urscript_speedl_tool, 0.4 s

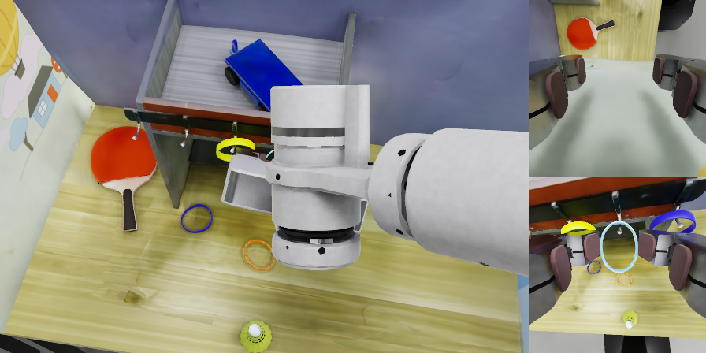R 24 745 404, -3 81 59, 96 18 -20, 47. L -425 577 433, 2 100 -1, -15 -1 -99, 102. Camera 1092, 0 89 46, 100 0 0

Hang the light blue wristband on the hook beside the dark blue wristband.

speedl(in_tool([-0.004, 0.006, 0.046, 0.00, 0.00, 0.00]), a=5) # right
rq_move(138) # right
speedl(in_tool([0.000, 0.000, 0.000, 0.00, 0.00, 0.00]), a=5) # left
rq_move(0) # left
